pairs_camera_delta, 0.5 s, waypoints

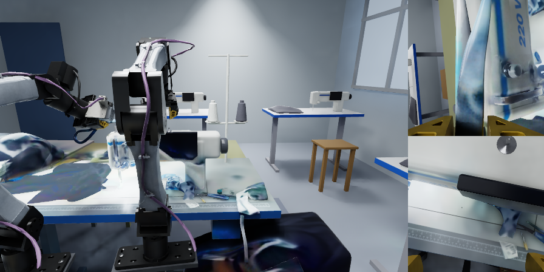R -151 -68 806, -11 69 71, 97 -9 24, 62. L -333 -52 801, 46 31 83, -9 95 -30, 16. Camera 467, 0 -96 -26

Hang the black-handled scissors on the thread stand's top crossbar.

R: position x=-79 y=-47 z=+2 rotation rx=+7.1 ry=-16.4 rz=-2.0 grip=-27 | L: position x=-26 y=-58 z=+48 rotation rx=+26.9 ry=+16.2 rz=-0.8 grip=-15
